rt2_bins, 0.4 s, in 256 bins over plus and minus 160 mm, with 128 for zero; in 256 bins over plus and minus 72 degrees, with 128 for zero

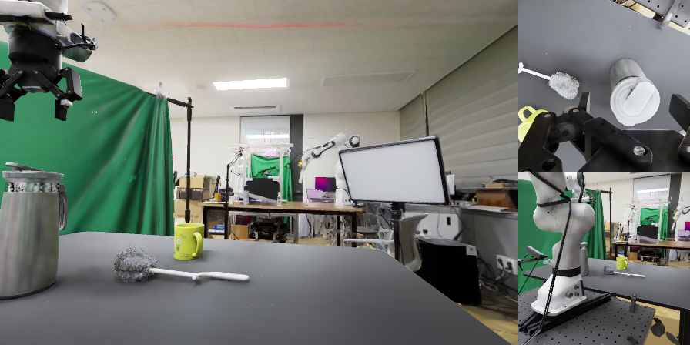R 333 173 334, 0 -10 -100, -42 90 -9, 87. Camera 54 -360 206, 96 27 8, 27 -96 1

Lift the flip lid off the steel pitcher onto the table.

0 130 137 125 132 128 132 2
